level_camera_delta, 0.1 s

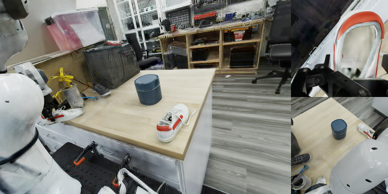R -658 406 726, 0 100 0, -16 0 99, 87. Camera 431, -10 47 88, 98 21 0

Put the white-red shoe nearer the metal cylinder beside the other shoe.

R502499498500500500501
